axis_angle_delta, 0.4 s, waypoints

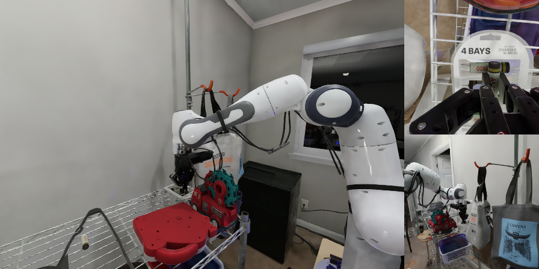R 585 223 25, -1 1 -100, -3 100 1, 14. Camera 59 636 385, 70 -70 -17, -71 -71 0

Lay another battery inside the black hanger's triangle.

position: 0.0 0.3 2.1; rotation: -0.71 -0.68 -0.17 0.4; gripper: 0.0
